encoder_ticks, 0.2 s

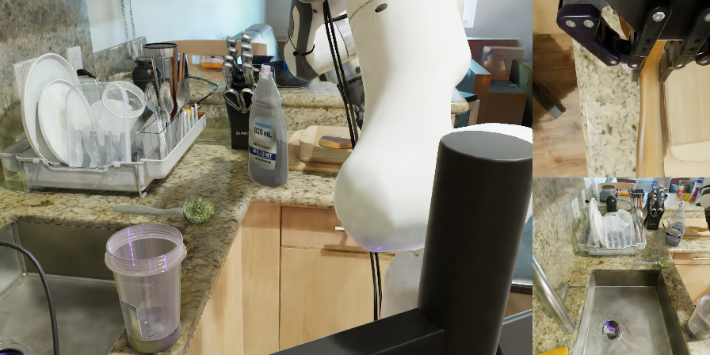R joints 0 31 -29 -98 -12 125 -68, 562 -360 258, -20 -36 -91, 76 -65 9, 28. Camera -348 383 644, 83 -41 -39, -44 -90 0
2045,2403,1719,930,1914,3467,1271,28

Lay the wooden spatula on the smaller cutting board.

1984,2504,1749,1085,1959,3423,1200,0
